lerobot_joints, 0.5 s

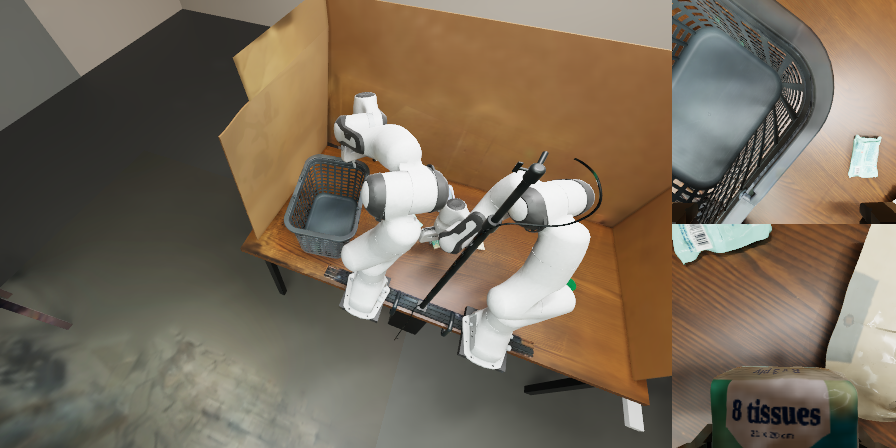R joints 27 19 10 -151 -21 169 70, 309 21 74, 0 -1 -100, 53 -85 1, 40. L joints 45 -19 -17 -135 -8 106 32, 370 420 379, -13 -13 -98, 70 -71 0, 77. Camera -515 193 1300, 50 20 -84, 37 -93 0
{"right_j1.pos": 26.8, "right_j2.pos": 19.2, "right_j3.pos": 10.4, "right_j4.pos": -151.1, "right_j5.pos": -21.1, "right_j6.pos": 168.9, "right_j7.pos": 70.5, "right_grip.pos": 51, "left_j1.pos": 44.8, "left_j2.pos": -19.2, "left_j3.pos": -17.2, "left_j4.pos": -135.4, "left_j5.pos": -8.5, "left_j6.pos": 106.5, "left_j7.pos": 32.2, "left_grip.pos": 98}

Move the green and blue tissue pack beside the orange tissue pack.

{"right_j1.pos": 15.7, "right_j2.pos": 15.7, "right_j3.pos": 12.1, "right_j4.pos": -155.9, "right_j5.pos": -21.1, "right_j6.pos": 170.5, "right_j7.pos": 54.1, "right_grip.pos": 47, "left_j1.pos": 44.8, "left_j2.pos": -19.2, "left_j3.pos": -17.2, "left_j4.pos": -135.4, "left_j5.pos": -8.5, "left_j6.pos": 106.5, "left_j7.pos": 32.2, "left_grip.pos": 100}
